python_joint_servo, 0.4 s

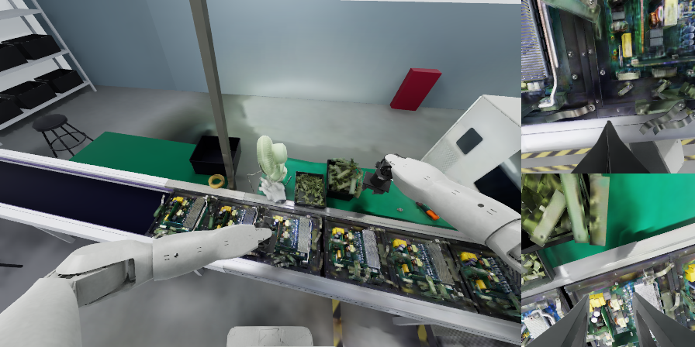R joints -47 -53 62 70 -130 -39 -59, 660 -451 217, 16 -10 -98, -50 -87 0, 40. L joints 44 36 -89 -97 112 33 -59, 444 43 106, 16 -5 -99, -31 -95 0, 0. Torso joints -92. Base. Camera 159 58 914, 66 0 -75, 0 -100 0
right.servo_j([-0.815, -0.922, 1.074, 1.224, -2.269, -0.689, -1.035])
right.gripper.move(0.040)
left.servo_j([0.776, 0.631, -1.550, -1.689, 1.962, 0.573, -1.030])
left.gripper.move(0.000)
torso.move(-0.092)
base.move(0.000, 0.000, 0.000)

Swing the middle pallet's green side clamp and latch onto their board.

base.move(0.020, 0.000, 0.017)
